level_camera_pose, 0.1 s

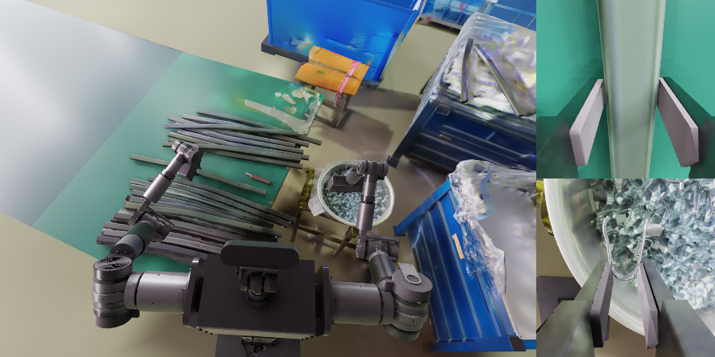R 370 1269 646, -1 99 14, 100 2 -1, 14. L -317 1320 783, 7 98 20, 32 -21 92, 30. Camera 1345, 2 87 49, 100 -3 0
R592817412499599514600502499014 L421830446507598520532479592030

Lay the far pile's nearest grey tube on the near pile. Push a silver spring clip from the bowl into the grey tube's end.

R578817411494599515596502529000 L421830446507598520532479592000
